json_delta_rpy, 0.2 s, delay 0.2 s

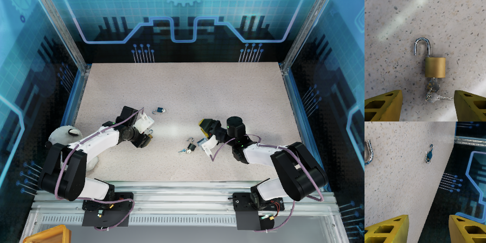R 297 -84 106, 59 72 -37, 13 36 92, 35. L 277 186 45, 36 -24 -90, -66 -75 -6, 48. Camera -177 -7 949, 51 1 -86, 0 -100 -1

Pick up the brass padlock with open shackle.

{"right": {"position": {"x": -0.1, "y": 0.1, "z": -0.1}, "rotation": {"roll": 0.4, "pitch": -0.1, "yaw": 0.2}, "grip": 0.36}, "left": {"position": {"x": 0.4, "y": -0.6, "z": 0.2}, "rotation": {"roll": 0.0, "pitch": -0.1, "yaw": -0.2}, "grip": 0.50}}
